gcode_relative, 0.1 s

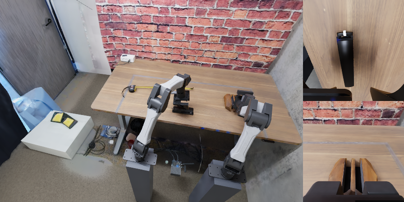R 517 -357 46, 93 -2 -38, -1 -100 2, 8. L 410 -7 88, 10 -19 -98, 99 -2 10, 74. Camera -404 101 946, 67 13 -73, 19 -98 0

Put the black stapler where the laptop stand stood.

T1 G91 G1 X0.0 Y0.0 Z0.0 A0.0 B0.0 C0.0 S0.0
T2 G91 G1 X-0.4 Y1.4 Z-1.2 A0.3 B0.1 C0.1 S73.7
